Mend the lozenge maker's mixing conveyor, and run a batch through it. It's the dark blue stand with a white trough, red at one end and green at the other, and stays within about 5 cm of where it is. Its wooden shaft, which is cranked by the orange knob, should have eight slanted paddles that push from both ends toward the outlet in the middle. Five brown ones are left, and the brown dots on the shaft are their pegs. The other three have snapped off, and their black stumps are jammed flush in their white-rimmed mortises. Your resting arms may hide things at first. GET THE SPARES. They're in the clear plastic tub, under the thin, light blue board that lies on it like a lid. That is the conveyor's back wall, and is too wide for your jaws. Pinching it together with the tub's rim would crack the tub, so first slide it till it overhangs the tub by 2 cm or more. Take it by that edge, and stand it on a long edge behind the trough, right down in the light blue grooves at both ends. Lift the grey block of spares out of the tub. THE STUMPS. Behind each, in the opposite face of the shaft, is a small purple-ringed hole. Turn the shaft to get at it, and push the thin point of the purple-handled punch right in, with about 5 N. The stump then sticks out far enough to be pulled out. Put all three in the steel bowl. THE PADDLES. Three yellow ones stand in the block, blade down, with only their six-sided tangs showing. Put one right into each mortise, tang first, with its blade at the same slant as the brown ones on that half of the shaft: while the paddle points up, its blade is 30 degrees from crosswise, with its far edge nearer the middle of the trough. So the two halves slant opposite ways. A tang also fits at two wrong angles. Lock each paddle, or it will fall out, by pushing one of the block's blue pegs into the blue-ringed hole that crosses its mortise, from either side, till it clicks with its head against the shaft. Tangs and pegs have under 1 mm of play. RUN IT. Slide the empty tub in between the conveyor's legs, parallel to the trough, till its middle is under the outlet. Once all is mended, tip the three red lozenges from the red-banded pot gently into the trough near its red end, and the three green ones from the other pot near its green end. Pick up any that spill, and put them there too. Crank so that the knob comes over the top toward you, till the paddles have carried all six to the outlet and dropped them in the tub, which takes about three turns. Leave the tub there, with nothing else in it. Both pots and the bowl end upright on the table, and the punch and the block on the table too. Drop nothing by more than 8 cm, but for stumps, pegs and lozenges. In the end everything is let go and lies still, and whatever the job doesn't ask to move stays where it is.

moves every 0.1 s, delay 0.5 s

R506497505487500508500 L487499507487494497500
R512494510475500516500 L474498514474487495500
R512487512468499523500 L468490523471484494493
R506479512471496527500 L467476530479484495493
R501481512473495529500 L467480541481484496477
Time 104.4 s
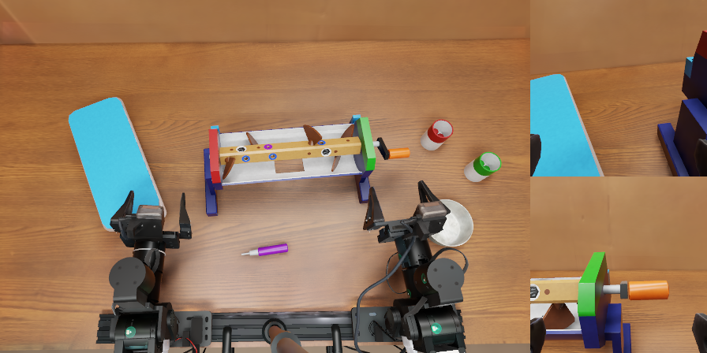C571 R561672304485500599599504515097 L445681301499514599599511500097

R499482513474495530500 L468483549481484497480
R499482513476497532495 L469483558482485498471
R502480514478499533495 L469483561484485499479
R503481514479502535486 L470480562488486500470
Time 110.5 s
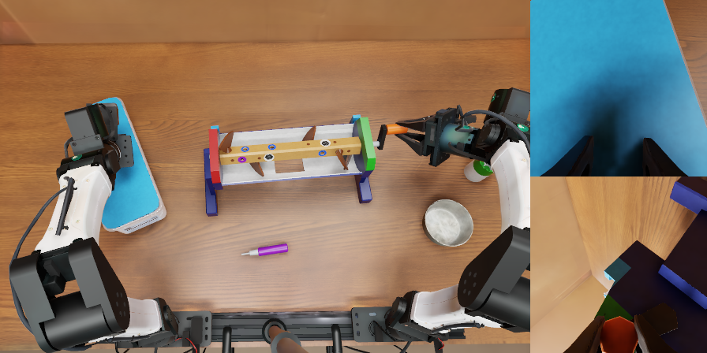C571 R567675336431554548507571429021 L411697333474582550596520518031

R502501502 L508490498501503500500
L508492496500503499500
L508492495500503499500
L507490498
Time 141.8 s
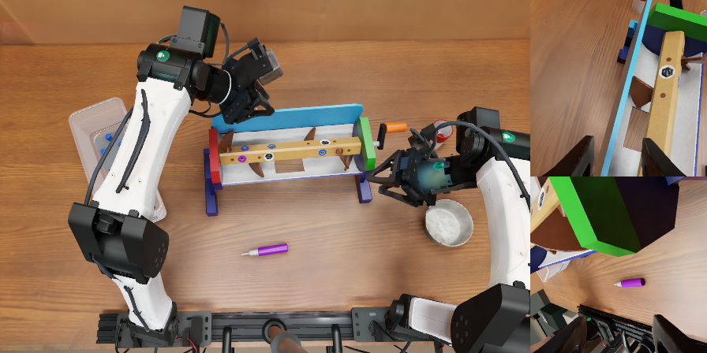C571 R546673301434575506574566484045 L493656338566573519542485411030

R457515486523452482500 L429504487488461510512
R463520490521457484500 L429518488486461511516
R466521494520460486500 L428531488484461511511
R469523500518464488500 L430536489485462511515
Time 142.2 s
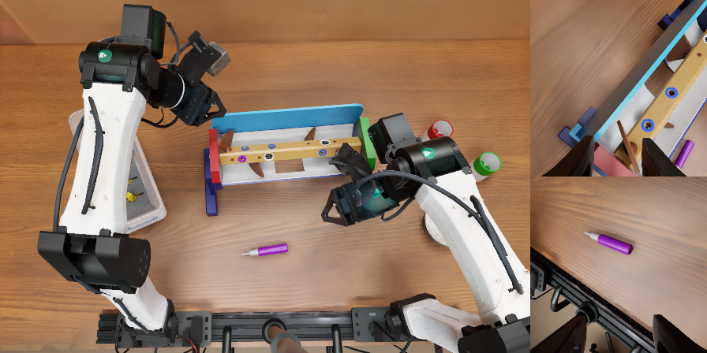C571 R528677288452587487577549542045 L473656335550583523572475435030

R471524504516467490500 L431540490485463511511
R469534509516465491500 L432542492485464512516
R465542511516462491500 L433543492485464512511
R477550507512466490500 L439541492487467511513
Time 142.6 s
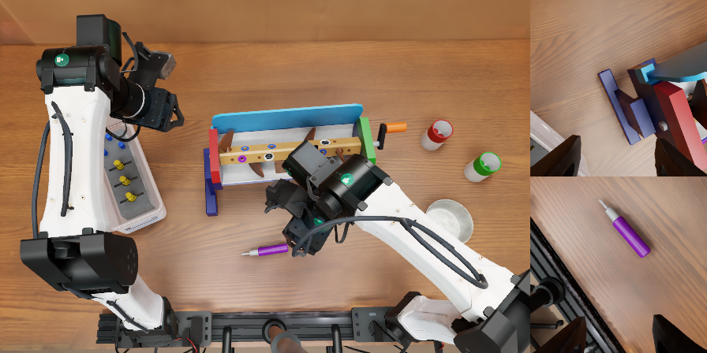C571 R511684278478596485543523587045 L447664332528594521595477478051

R491554503509472489500 L444538492489470511508
R501546502506482492500 L463535495494479508500
R506541500504489494500 L479533498498487506500
R505525500503494496500 L491519499500494504500
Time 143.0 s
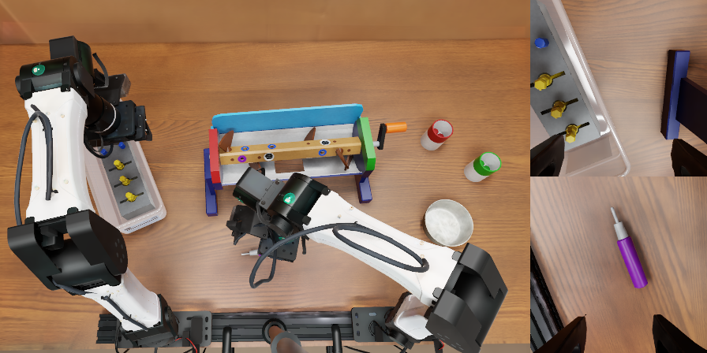C571 R502694278489599492515510598045 L428678328514599510598485513070

R505513499502496497500 L495506499501496503500
R503506499501497498500 L496497501502497502500
R502505498501498498500 L496495502502498502500
R503505498501498498500 L496494503503498502500
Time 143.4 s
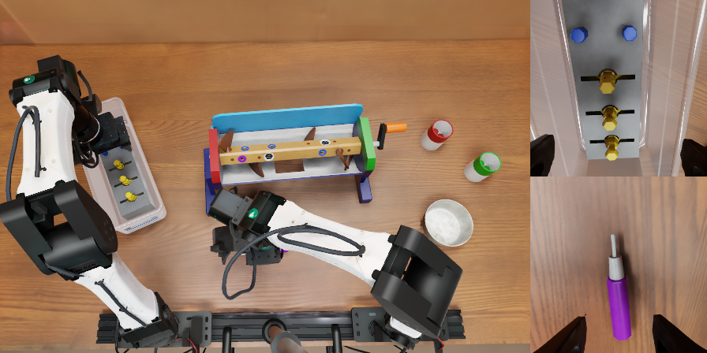C571 R496712279497600498489502599045 L413695326503600499591497541079

R502504498501498498500 L496494503503498502500
R502504499 L497494503503498502500
R501503500 L498494502
R501502500 L498494501
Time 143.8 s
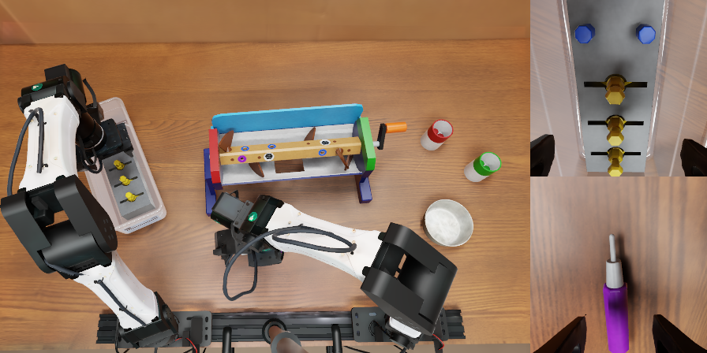C571 R497714279498600499487501599045 L412698325503600498591499542079

L499495501
L499495501
L500495500
L500495500
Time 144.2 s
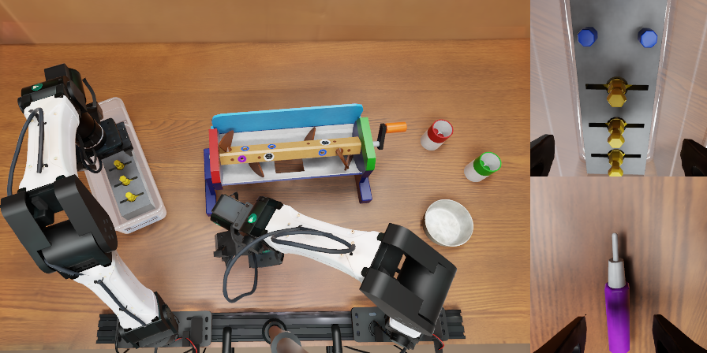C571 R497714279499600499486501599045 L412698326502600498590499543079

L500496500
hold
hold
hold
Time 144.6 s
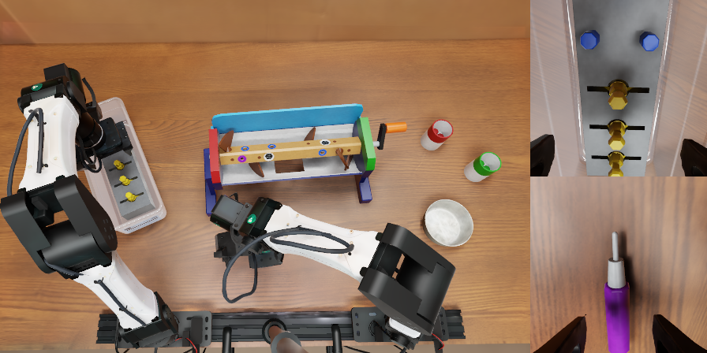C571 R498715279499600500485500599045 L411697326501600499590500544079

hold
R499509499 L500511498
R497516498 L500520498
R499515498 L501518496
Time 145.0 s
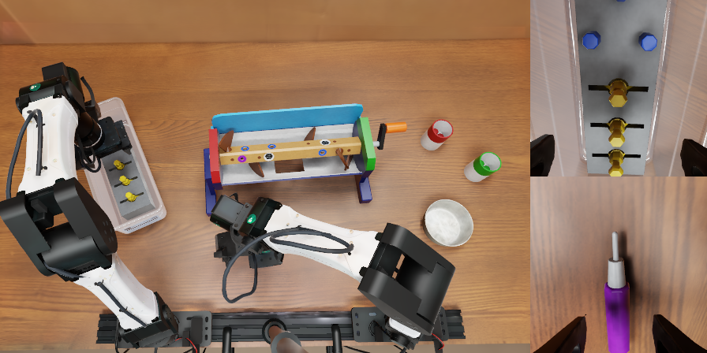C571 R498715279499600500485500599045 L411696326501600500590499544079

R501514498500500499491 L501517497
R500513500500500500491 L500516499
R500513500 L500517499
R501509499 L500513498
R500504500 L500513498
L500513499
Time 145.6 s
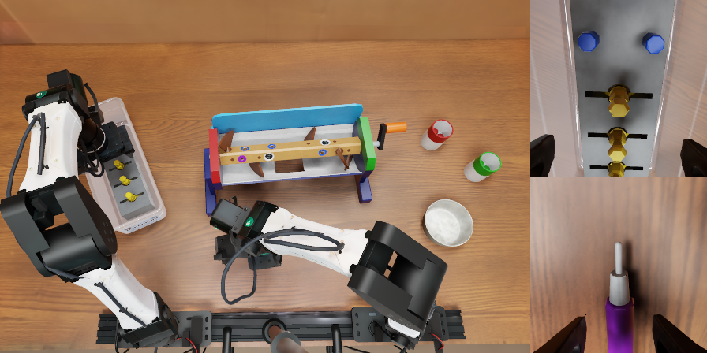C571 R497720279499600500485500599041 L411702326500600501590499544079

L501515499
L501516499
L501517498497501499500
L501517498497501499500
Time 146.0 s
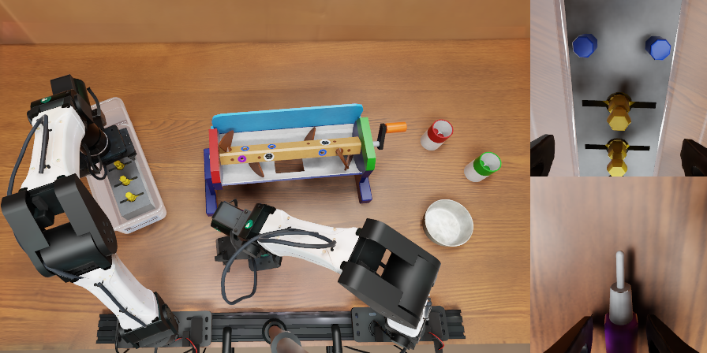C571 R497723279500600499484501599037 L411704326500600502590499545079

L501515497496501498500
L502514497496501498500
L502513498496501498500
L502513497496501498500
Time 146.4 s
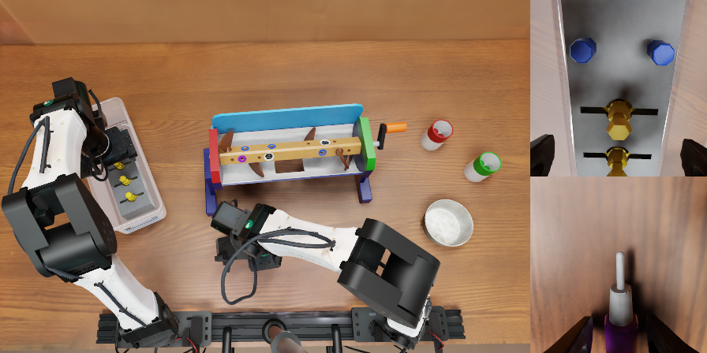C571 R497723279500600499484501599037 L411706326500600503589499545079

L502513498496501498500
L502513498496501498500
L502511498497501499500
L501506499
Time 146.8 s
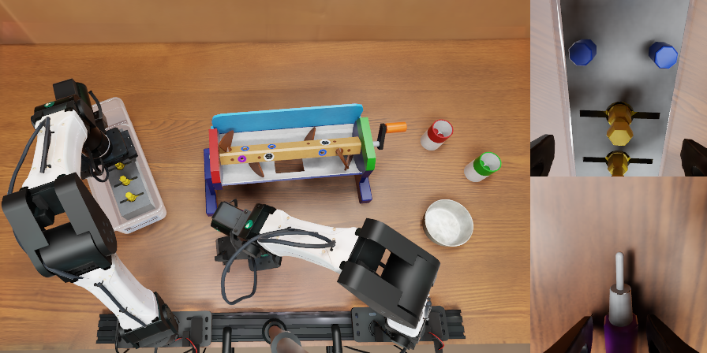C571 R497723279500600499484501599037 L411707326499600503589499545079

L501502500
L501502500
hold
hold
hold
